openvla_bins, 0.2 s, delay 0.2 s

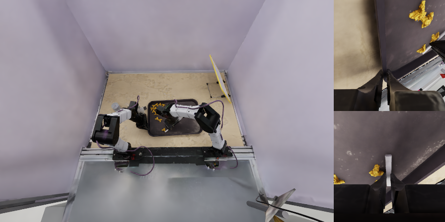R 19 130 994, 15 45 88, 61 66 -44, 8. L -142 128 989, 52 37 77, 85 -29 -44, 8. Camera 962, 0 -45 -89

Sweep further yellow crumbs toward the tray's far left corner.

112 115 135 130 128 131 0 128 128 128 128 128 128 0
